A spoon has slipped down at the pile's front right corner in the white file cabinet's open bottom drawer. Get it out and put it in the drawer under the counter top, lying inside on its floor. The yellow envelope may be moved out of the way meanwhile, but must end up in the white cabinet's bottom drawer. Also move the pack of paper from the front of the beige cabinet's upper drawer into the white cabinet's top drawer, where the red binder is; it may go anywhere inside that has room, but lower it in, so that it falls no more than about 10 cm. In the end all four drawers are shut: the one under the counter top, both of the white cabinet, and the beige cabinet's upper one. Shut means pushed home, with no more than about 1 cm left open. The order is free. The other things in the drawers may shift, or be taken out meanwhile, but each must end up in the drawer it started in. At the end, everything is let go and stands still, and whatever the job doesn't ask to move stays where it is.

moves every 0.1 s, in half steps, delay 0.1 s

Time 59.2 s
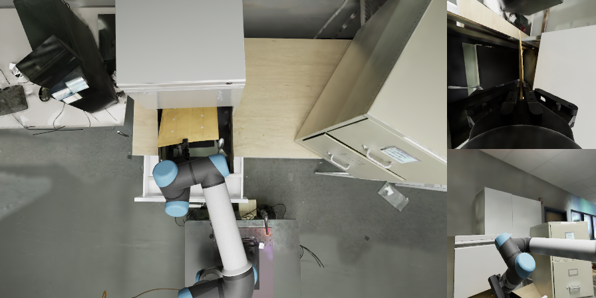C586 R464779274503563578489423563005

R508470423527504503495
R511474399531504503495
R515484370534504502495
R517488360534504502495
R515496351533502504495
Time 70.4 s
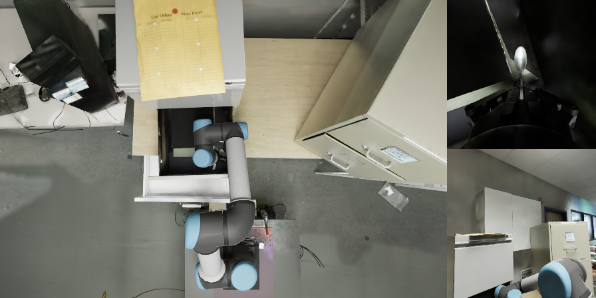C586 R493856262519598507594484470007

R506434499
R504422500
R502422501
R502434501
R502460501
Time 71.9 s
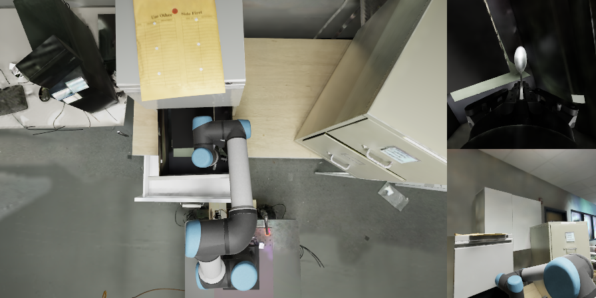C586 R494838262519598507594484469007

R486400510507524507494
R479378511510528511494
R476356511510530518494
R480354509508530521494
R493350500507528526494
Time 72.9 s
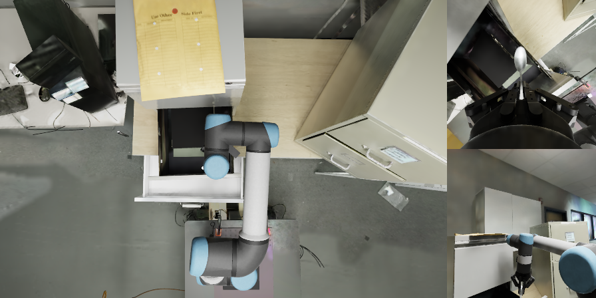C586 R492781258494599516572515432007

R527470362509524515494
R527492359510522514494
R525534362508516510494
R523556373508514510494
R520594397504510512494
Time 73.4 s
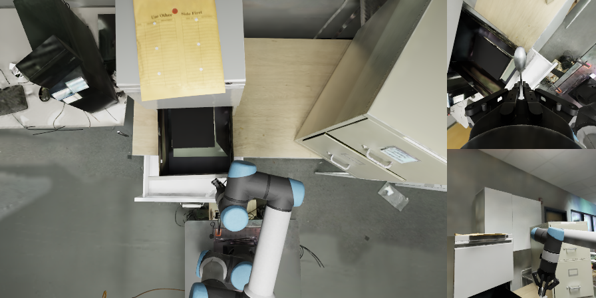C586 R498778227486596525557528423007

R516614418503508514494
R512636446501502513494
R511642464501500513494
R509648482501496513494
R507650488501496513494
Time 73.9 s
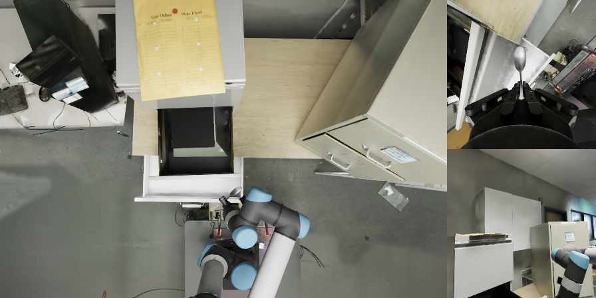C586 R501806212478594528551535421007

R507650497503494511494
R505650503501494510494
R503650511504492509494
R502650515504490509494
R501650522506488509494
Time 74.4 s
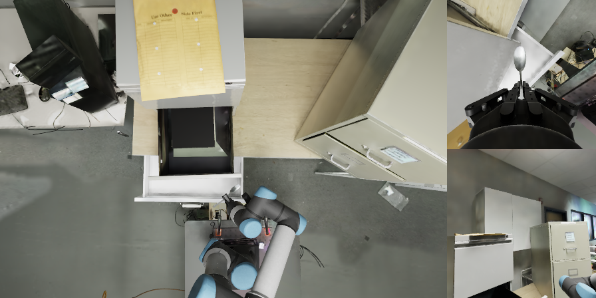C586 R502840212469591528551541425007

R501648529507488507494
R495644542513486506494
R492640554515484507494
R482638555516480508494
R477638552516480508494
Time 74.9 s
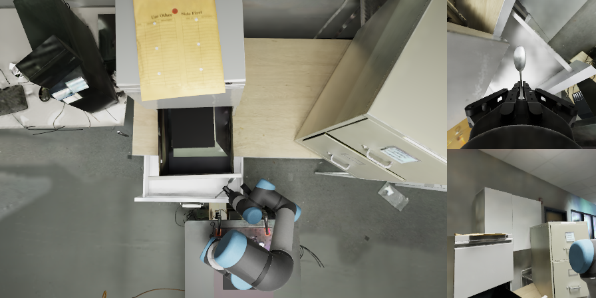C586 R502872222461586533557551435007

R471624539510484511494
R470610533505490515494
R469580523500496512494
R469558519500498507494
R473540514
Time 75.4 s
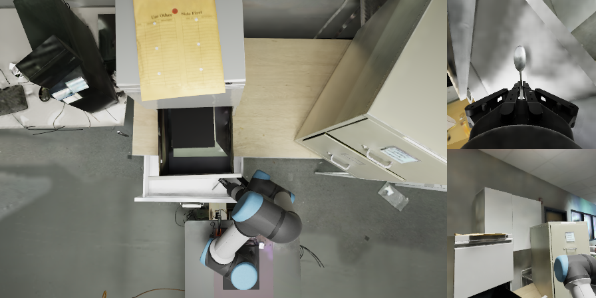C586 R496897230451580534558559444007

R474540515
R483528508
R491514504
R497504498500500500520
R498504496500500500520
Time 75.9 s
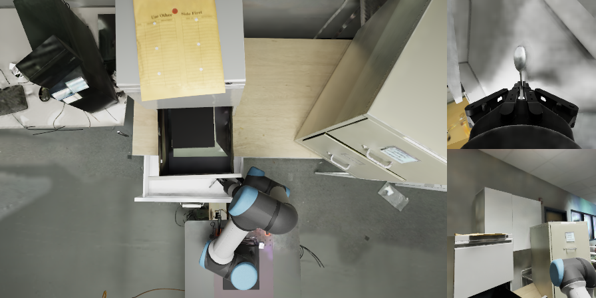C586 R493902233450580534557560444007

R498502496500500500520
R499502497500500500510
hold
hold
hold
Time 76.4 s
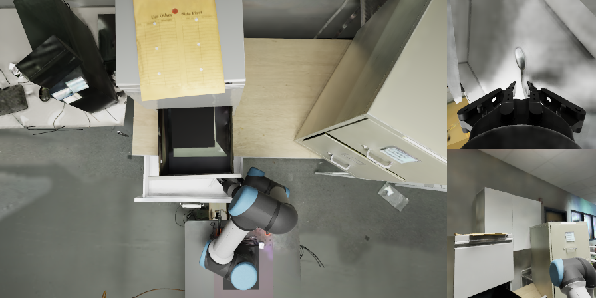C586 R492903233450580534557560444026

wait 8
R513478491
R526456481499500497500
R536424473503492488500
R537408471507484478500
R538382469509478475500
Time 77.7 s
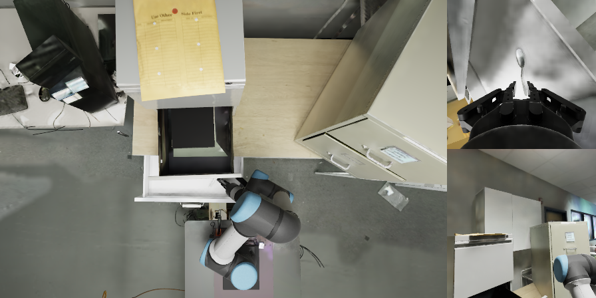C586 R497894229453582533561558446026

R541368469508476476500
R536354476508476476500
R531352481508474476500
R517350485512470472500
R508350484517466468500
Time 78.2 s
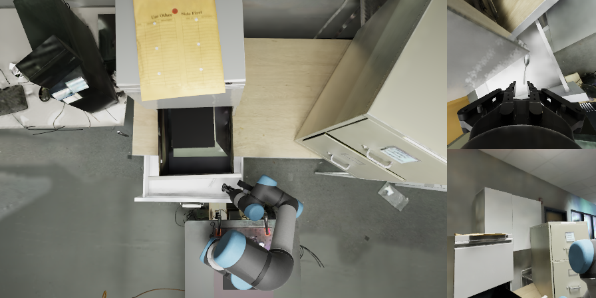C586 R504863223463588530580547463026

R495350490523460463500
R487352494526456462500
R479358499525450459505
R479366499525450459505
R478372501526450458507
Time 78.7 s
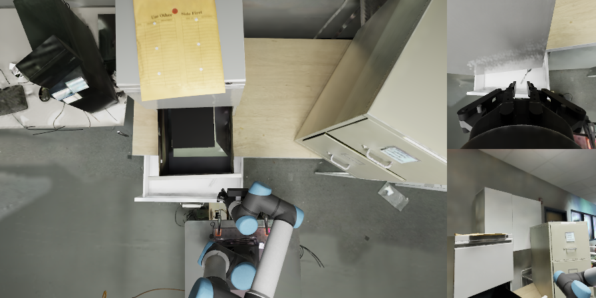C586 R503831221477590536597524500029

R478376501526452458500
R477378502528452456500
R478378505529454454500
R478380512532454456500
R477378518532456456500
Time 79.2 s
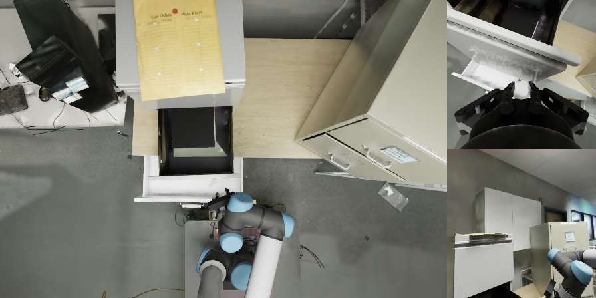C586 R498803222492586550591486538033

R476380535534456457500
R473380547536458457500
R470378566538460458505
R467376576541462457505
R464378588542466460505
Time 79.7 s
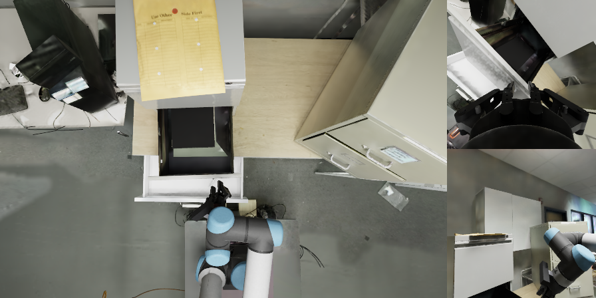C586 R492776233499571571563446555035

R463382590540468462500
R460384595541472464500
R459386597541476464500
R456390600542480470500
R456390600541482472500
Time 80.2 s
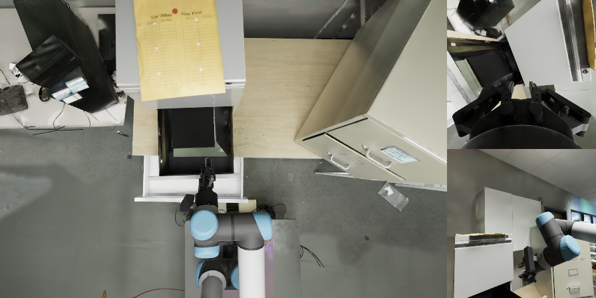C586 R484750254498544590531415543038

R456390600543486473500
R456390600543488473500
R463392597541492476500
R467392595540492478500
R479410574534494483500
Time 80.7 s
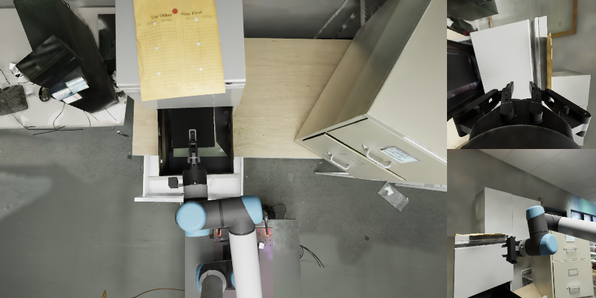C586 R475726278495513599508401514038

R486426557527496486500
R495460527516498493500
R497482512507500497500
hold
R499496497
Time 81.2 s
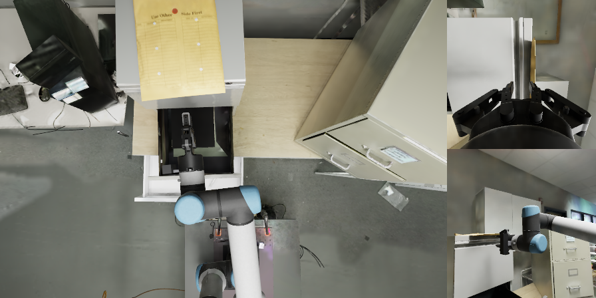C586 R473715287493499600500400499038

R498496496
R498496496
R499496497
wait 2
R498478515
R496458533
R495446549
R495452553
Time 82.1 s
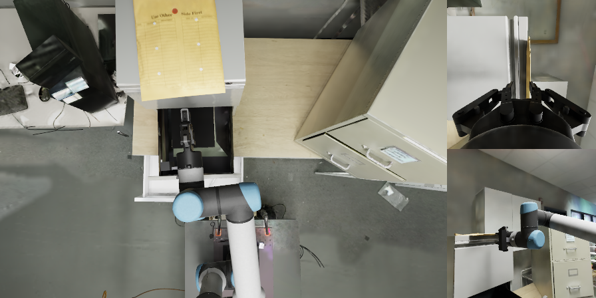C586 R472710291493498600500400498038

R496472556
R496488556
R498502553
R499502551
R500504533500500500462
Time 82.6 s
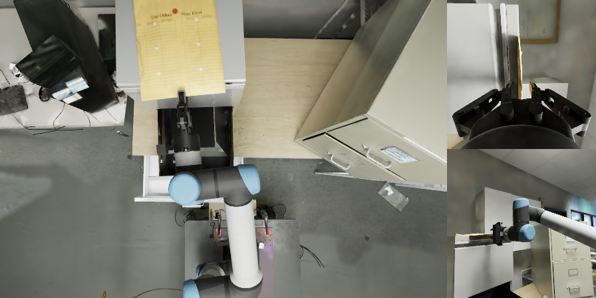C586 R471704302493498600500400498038

R501504517500500500462
R502506504500500500463
R501504503498500499478
R501504503498500499491
R501502503500500500492
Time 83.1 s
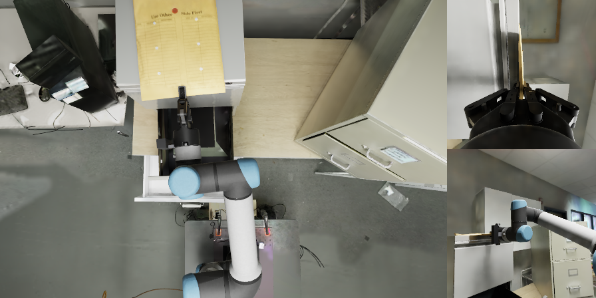C586 R471704305493499600500400499008

R502502501500500500493
hold
hold
hold
hold
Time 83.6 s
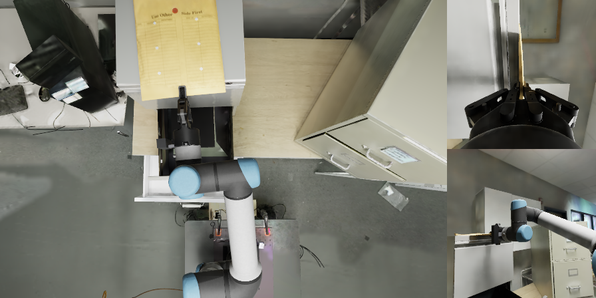C586 R471704305493499600500400499007

R502488489
R502476478
R502466471
R501466468
R501476479
R500486488
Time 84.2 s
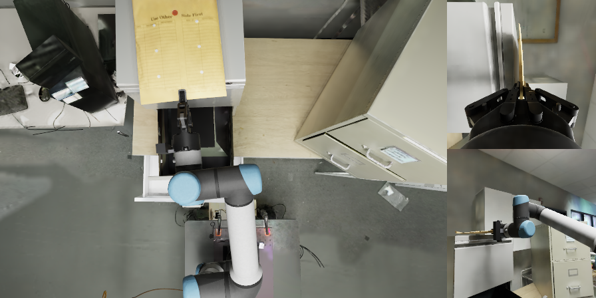C586 R472700301493499600500400499007

R498494496
R498496496
R499498497
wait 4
R500490469
R500480439497502501494
R499466396493504500494
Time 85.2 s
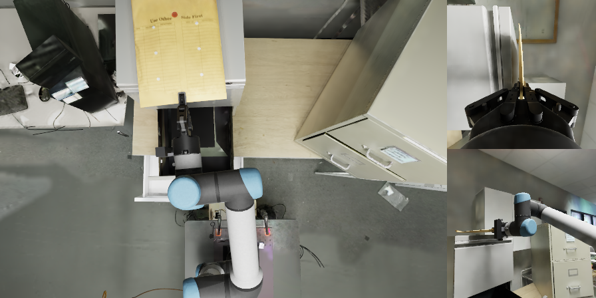C586 R472698297493499600500400499007

R496462375489504498494
R495456358489504498494
R494456355489504498494
R494458355489504498494
R494458355489502498494
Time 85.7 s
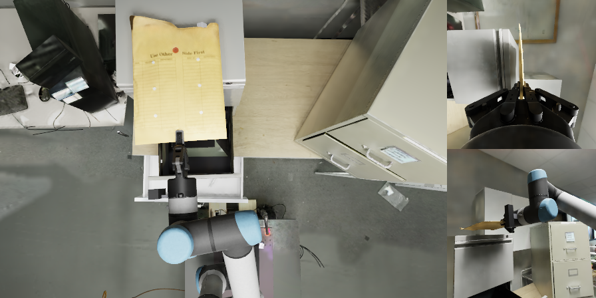C586 R471689268496507600499400507006

R495462353489500498494
R496464351491500499494
R496478359491500499494
R497488366490500501494
R498520397484500499494
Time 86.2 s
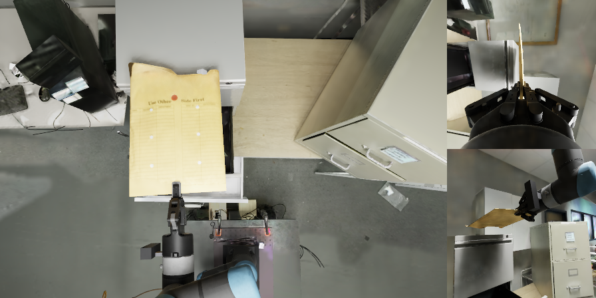C586 R470681235497515599498401515006

R498542423478498501494
R496588469471500498494
R492614495463500498494
R489642526460502496494
R488646538462502497494
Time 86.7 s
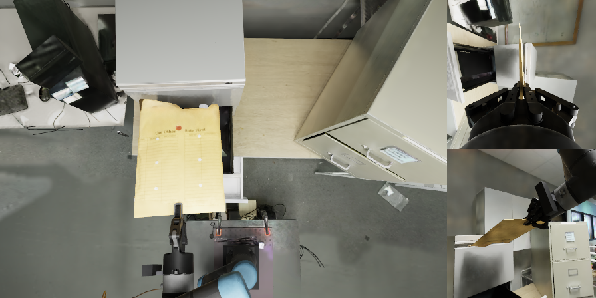C586 R469697223497535594497406535006

R490650550466504498494
R491648556469504497494
R492644566473504497494
R495640572476504497494
R496634582484504495494
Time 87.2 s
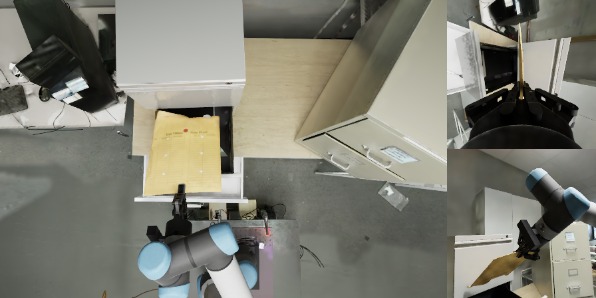C586 R467730235500557582496418557006

R498630591490502494494
R497624599497500493494
R501620604499498494494
R500614606503494495494
R502612607504492498494
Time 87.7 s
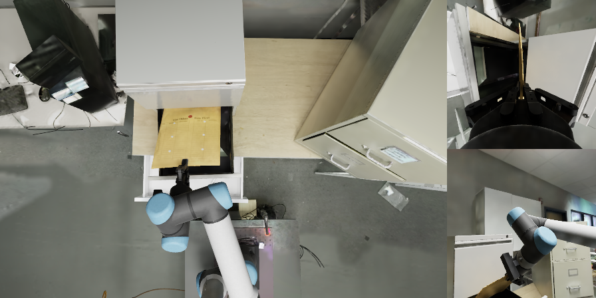C586 R466757256503561579492421561006

R501600593504490498494
R501590578503490499494
R502572550503492499494
R502564534
R505556522
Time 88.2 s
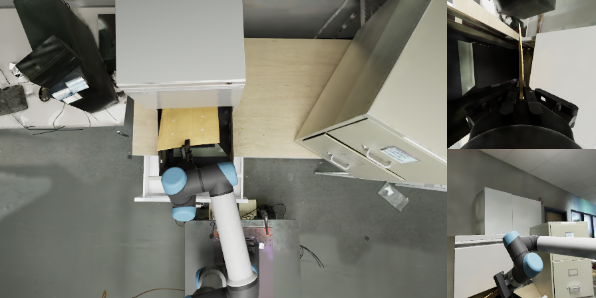C586 R466777273498558581487419557006

R505558522
R501536524492502497540
R496516526487504499540
R494520525480504497540
R496542518480504497540
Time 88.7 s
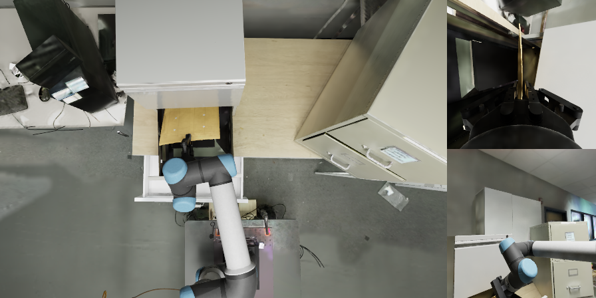C586 R466784278499562579487422561025

R499562502477504495540
R500568486476506497540
R500574477473506497528
R501574479472506499515
R501576479471504498500
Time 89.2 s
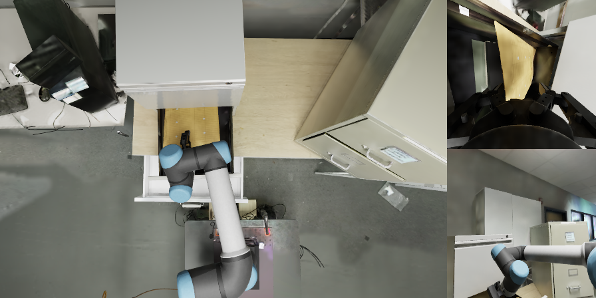C586 R466797277504575566488435575084

R501576479471504498500
R502576482473506497500
R502574482473506497500
R502572485475506499500
R501568487475504499500
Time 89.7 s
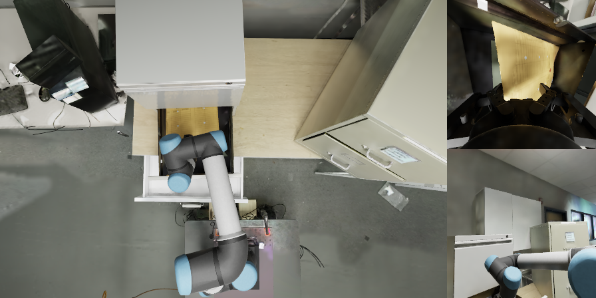C586 R467813273508587548491452587085

R502566489478504498500
R502562489478504498500
R502558489481504500500
R501554491483504501500
R501552494486504500500
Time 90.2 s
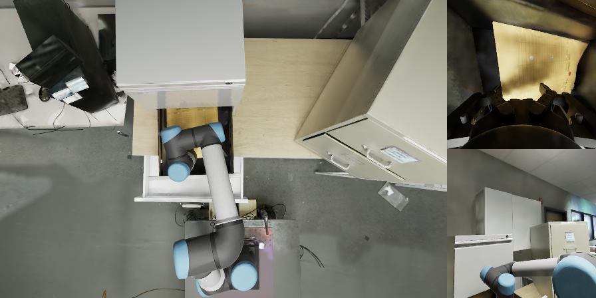C586 R467826270509594533493467594085

R503550495485504498500
R503548495487504499500
R503544495489504498500
R501542494493504500500
R501540494
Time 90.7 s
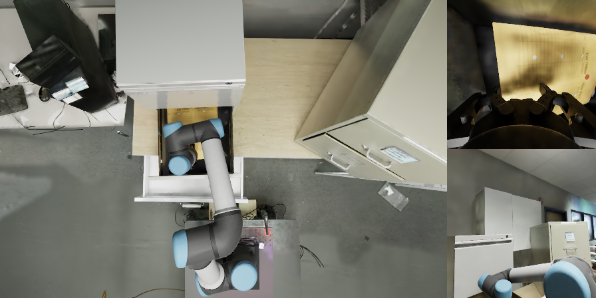C586 R467836269511596524495476597085

R500528496
R501516498
R501506498
R501506498
R501506498
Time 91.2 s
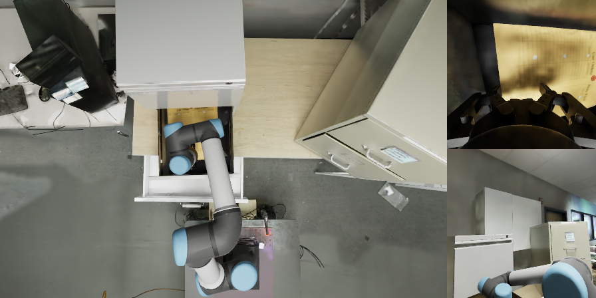C586 R467839268511597523496477597085

R501506498
hold
hold
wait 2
R500482496
R500462488
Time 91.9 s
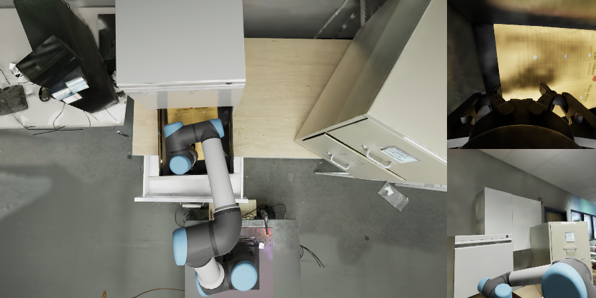C586 R467840268511597523496477597085

R500438493497500501500
R500426500496500502500
R499398513
R499380516500500504500
R499356509506500506493
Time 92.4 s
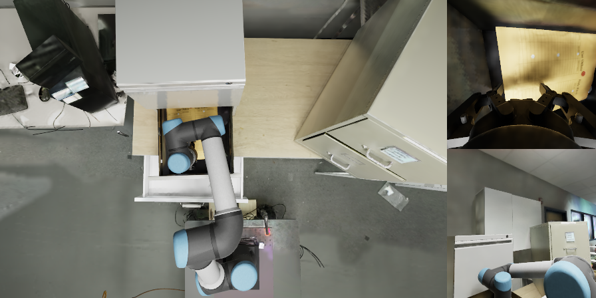C586 R468825268510597520497480598085

R501348498512502507493
R502348471517502506471
R502354452522500507477
R502372417526498507460
R501386400529498506469
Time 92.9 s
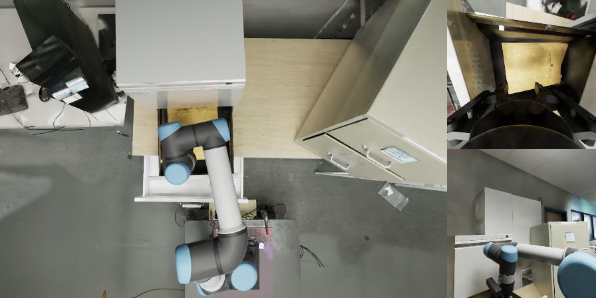C586 R468793263505595530499470595059

R501424378531498507460
R501452373532498506467
R501504373532496506469
R501534381531496503483
R501572411529498502491
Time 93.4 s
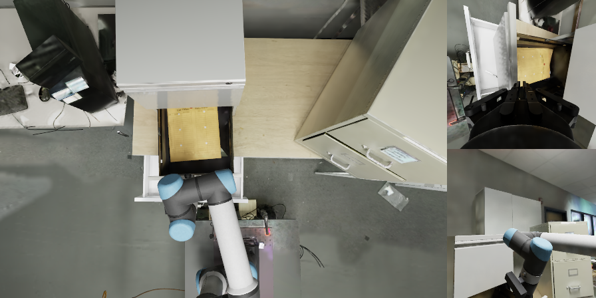C586 R469783236501586551499449586005

R501586437529498502500
R500584481522498502500
R499568502518498502500
R497542527509500501499
R497528531
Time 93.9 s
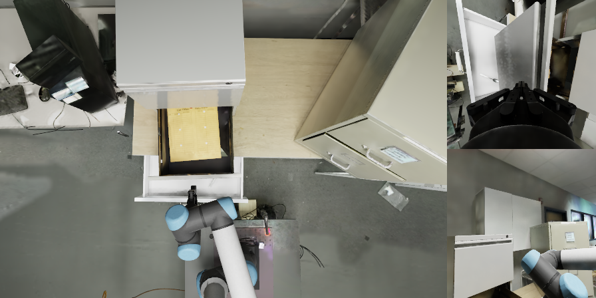C586 R469800228499575566499434575001

R499508532
R498500529
R500496526
R500496523
R500496523
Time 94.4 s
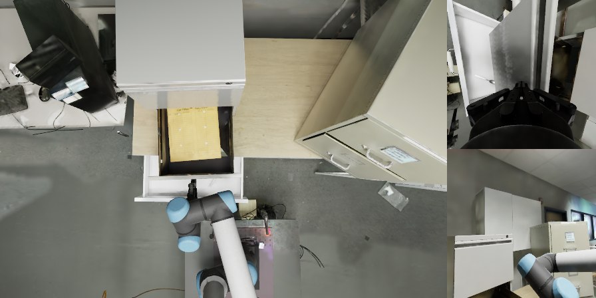C586 R469803234499575566499434575001

R499496525
R499496547504500500499
R497496564507500500499
R499496596510500499499
R498496612510500499499
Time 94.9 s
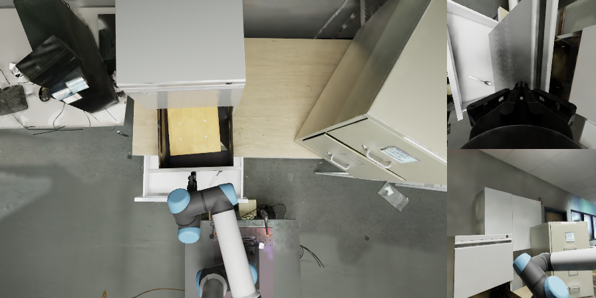C586 R468803243499574568499432574001

R499496627512500500499
R497494630512500500499
R497494630512500500499
R498496628512500500499
R499496629512500500499
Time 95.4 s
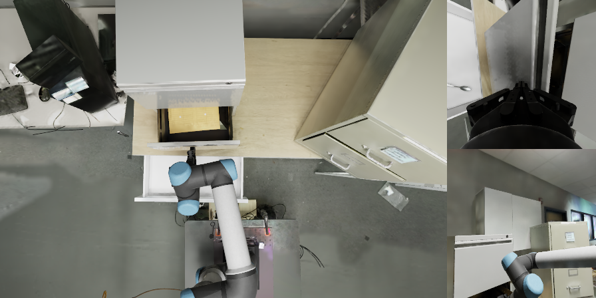C586 R468803271499569573499427569001

R499496629512500500499
R498494624512500500499
R499494615512500500499
R499494592507500500499
R500494571
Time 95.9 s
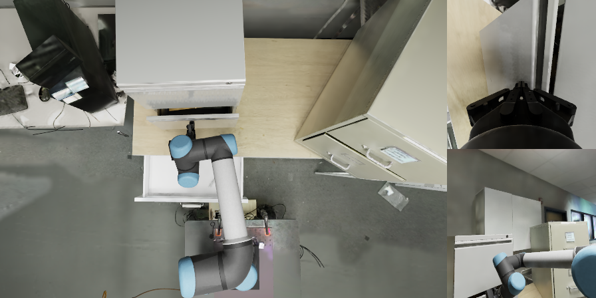C586 R467804297499563578499422563001

R500496545
R500496533
R500496519
R501496510
R501496503
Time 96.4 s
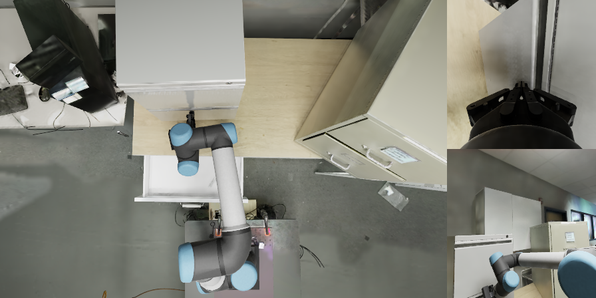C586 R467804306499563578499422562001

R501494503
R501496503
R501496503
R499496502
hold
R500498474501502503499
R500498448500506504499
R492512410494512510499
R481526394492518514499
R469548377488520519499
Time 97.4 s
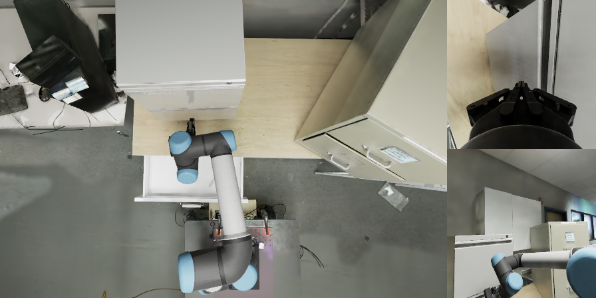C586 R467805296500564577505423564001

R463560371488522519499
R457570369487522518499
R454574370487522518499
R452578373488520519499
R452578376488518519499
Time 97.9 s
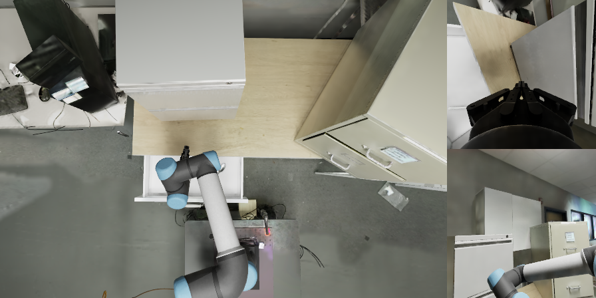C586 R458821267503572569527433569001

R452580376489518517499
R452580376489520517499
R452582376489520517499
R453582379488520519499
R453586379488518519499
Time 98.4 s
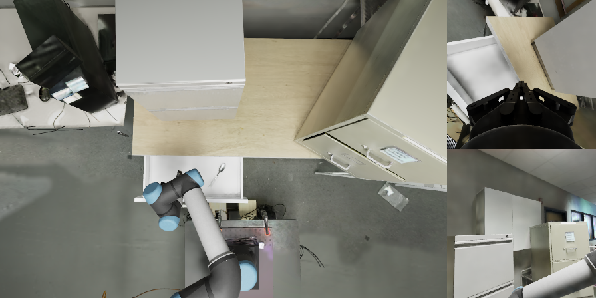C586 R448839240503578562547444568001

R455588380488518519499
R454592382489518517499
R455594383489520517499
R454596384488520519499
R456598385489520521499
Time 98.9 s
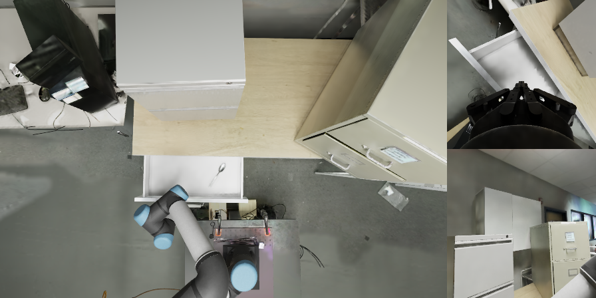C586 R437860213500584555564458564001

R458606398489520521499
R459612406490522520499
R467614439488522519499
R475610465491520518499
R487590494493514512499
